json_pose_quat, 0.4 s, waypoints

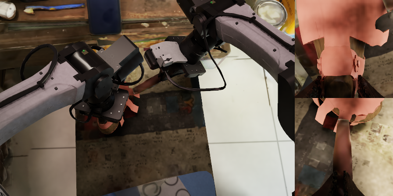R 314 -23 73, -28 57 -77, 90 43 -1, 9. L 221 109 88, -2 0 -100, -26 -96 0, 39. Camera 0 -3 860, 31 2 -95, 0 -100 -2
{"right": {"position": [0.314, -0.023, 0.073], "rotation": [0.287, -0.502, -0.797, -0.177], "gripper": 0.009}, "left": {"position": [0.221, 0.109, 0.088], "rotation": [0.000, -0.991, 0.133, 0.008], "gripper": 0.039}}

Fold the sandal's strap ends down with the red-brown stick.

{"right": {"position": [0.300, -0.012, 0.058], "rotation": [0.284, -0.489, -0.808, -0.167], "gripper": 0.000}, "left": {"position": [0.206, 0.095, 0.088], "rotation": [0.002, -0.994, 0.109, 0.006], "gripper": 0.000}}
